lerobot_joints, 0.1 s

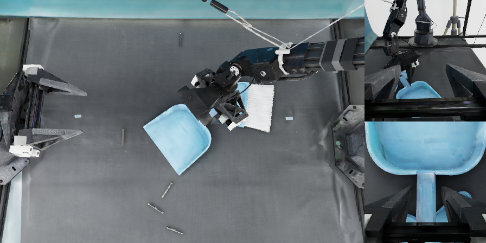R joints -20 19 26 29 39 -80, 83 -66 23, -21 27 -94, 79 61 -1, 39. L joints 0 -54 69 -1 -12 1, 0 177 288, 1 -100 -6, -100 -1 0, 63. Camera -171 -11 815, 28 1 -96, 1 -100 -1
{"right_j1.pos": -20.0, "right_j2.pos": 19.1, "right_j3.pos": 25.5, "right_j4.pos": 29.5, "right_j5.pos": 39.3, "right_j6.pos": -79.8, "right_grip.pos": 63, "left_j1.pos": 0.3, "left_j2.pos": -53.9, "left_j3.pos": 69.2, "left_j4.pos": -0.8, "left_j5.pos": -12.0, "left_j6.pos": 0.7, "left_grip.pos": 100}

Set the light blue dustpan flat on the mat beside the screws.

{"right_j1.pos": -20.0, "right_j2.pos": 19.1, "right_j3.pos": 25.5, "right_j4.pos": 29.4, "right_j5.pos": 39.3, "right_j6.pos": -79.7, "right_grip.pos": 53, "left_j1.pos": 0.3, "left_j2.pos": -53.9, "left_j3.pos": 69.2, "left_j4.pos": -0.8, "left_j5.pos": -12.0, "left_j6.pos": 0.7, "left_grip.pos": 100}
